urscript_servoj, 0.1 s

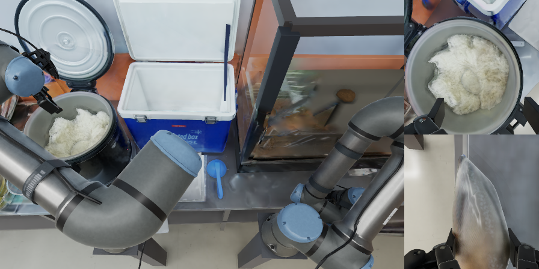R joints -127 -143 -157 41 100 -131, 176 -554 32, 25 2 -97, 97 6 25, 55. L joints -31 -62 -108 -92 77 107, 328 481 554, 26 0 -97, -74 -64 -20, 87. Camera -181 -18 1159, 54 2 -84, 2 -100 -1
servoj([-2.2236, -2.4904, -2.7459, 0.7101, 1.7369, -2.2896]) # right
rq_move(96) # right
servoj([-0.5484, -1.0793, -1.8858, -1.6093, 1.3476, 1.8672]) # left
rq_move(2) # left

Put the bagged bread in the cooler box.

servoj([-2.2250, -2.2481, -2.7881, 0.5174, 1.7371, -2.2900]) # right
rq_move(1) # left
